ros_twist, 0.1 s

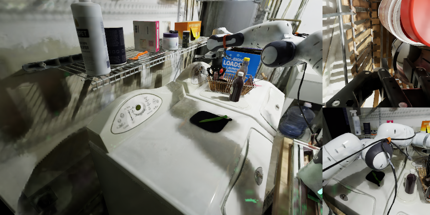R 606 -479 76, -13 -3 -99, -95 -29 14, 27. Camera 287 661 505, 49 -69 -53, -80 -59 3

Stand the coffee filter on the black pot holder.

twist: {linear: {x: -0.002, y: 0.000, z: -0.030}, angular: {x: 0.00, y: 0.00, z: 0.00}}
gripper: {position: 0.027}
